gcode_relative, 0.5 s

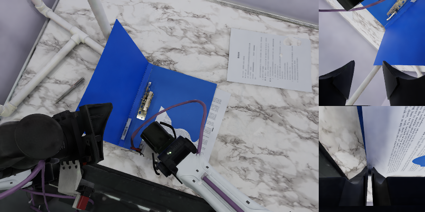R 139 -91 29, -3 -4 -100, 100 -8 -3, 8. L 184 136 293, 47 -46 -75, -30 72 -62, 55. Camera 129 -11 748, 23 7 -97, 29 -96 0

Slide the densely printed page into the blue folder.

T1 G91 G1 X0.0 Y0.7 Z0.3 A0.2 B0.1 C-0.2 S0.0
T2 G91 G1 X0.0 Y0.0 Z0.0 A0.0 B0.0 C0.0 S54.1
